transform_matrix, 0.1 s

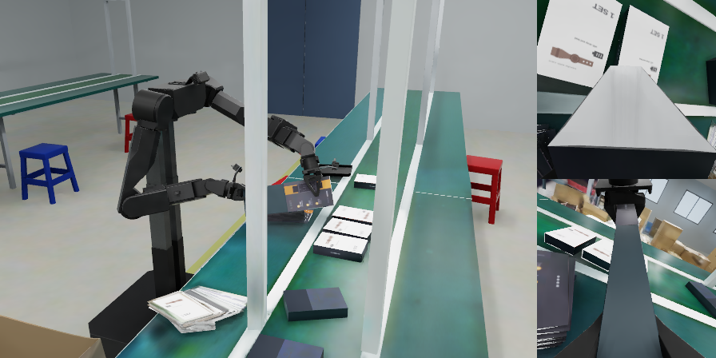R 361 -104 150, 99 8 -14, 13 -92 38, 30. L 597 -57 173, 34 -35 -87, 14 -90 42, 35. Camera 993 -1665 832, -32 88 -34, 94 34 0
right matrix: 0.093 0.131 0.987 0.361 0.392 -0.916 0.085 -0.104 0.915 0.379 -0.137 0.150; gripper: 0.030
left matrix: 0.929 0.140 0.343 0.597 0.266 -0.896 -0.354 -0.057 0.258 0.420 -0.870 0.173; gripper: 0.035

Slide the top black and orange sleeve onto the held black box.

right matrix: 0.008 0.133 0.991 0.370 0.386 -0.915 0.120 -0.104 0.923 0.381 -0.059 0.143; gripper: 0.000
left matrix: 0.932 0.130 0.337 0.595 0.254 -0.900 -0.354 -0.057 0.258 0.415 -0.872 0.169; gripper: 0.032
